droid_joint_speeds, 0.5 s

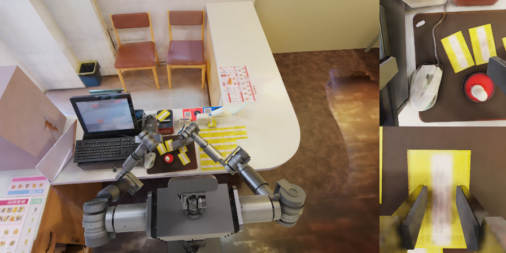R joints 153 -110 -131 -45 22 89 24, 525 45 20, 27 9 -96, 33 -94 0, 24. L joints -120 -94 137 -115 -6 126 -50, 498 230 155, 34 0 -94, 0 -100 0, 80. Camera -139 8 1390, 51 -2 -86, -6 -100 -2

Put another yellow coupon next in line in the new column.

[-0.08, 0.13, 0.00, -0.23, 0.02, 0.10, -0.01, 0.72, 0.00, 0.00, 0.00, 0.00, 0.00, 0.00, 0.00, 0.00]
